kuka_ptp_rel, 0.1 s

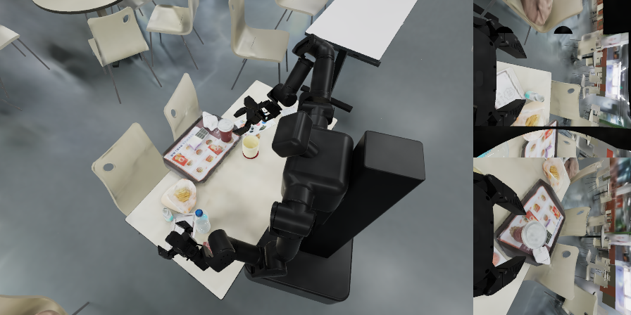R joints 4 -114 48 -143 -85 -21 -29, 391 -312 118, 75 18 -64, 24 -97 0, 107. L joints 0 10 22 -133 -27 68 -63, 480 336 114, 78 -24 -59, -27 -96 2, 108. Camera 92 585 1312, 15 -50 -85, -96 -29 0

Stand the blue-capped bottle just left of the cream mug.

R: PTP_REL {A1 -0.60, A2 -1.55, A3 1.12, A4 -0.92, A5 -0.12, A6 -1.02, A7 0.37}
R: GRIP(107.8)
